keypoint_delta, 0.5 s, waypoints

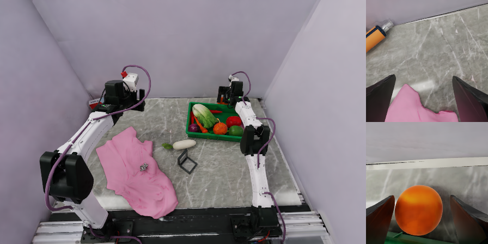R 278 759 795, -7 52 85, 99 10 3, 85. L -232 582 589, 17 45 88, 98 5 -21, 85. Camera 823, 0 79 62, 100 -1 0

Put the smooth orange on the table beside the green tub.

R495513499495507494504508495 L500500500
